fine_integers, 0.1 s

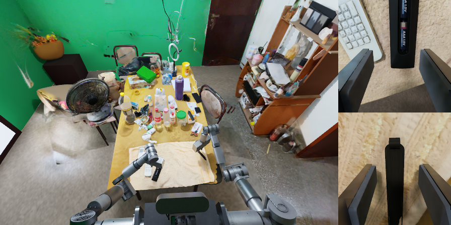R 568 -227 38, 2 1 -100, 54 -84 0, 32. L 411 146 119, 0 -1 -100, -38 -93 0, 34. Camera -63 36 1266, 66 -2 -75, -5 -100 -2
56808,-22660,3822,-30053,-8856,-303,3172,41068,14553,11940,30788,-6021,74,3384

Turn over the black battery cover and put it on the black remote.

56234,-22767,1549,-30076,-8872,-111,3200,41070,14553,11942,30787,-6019,74,3414
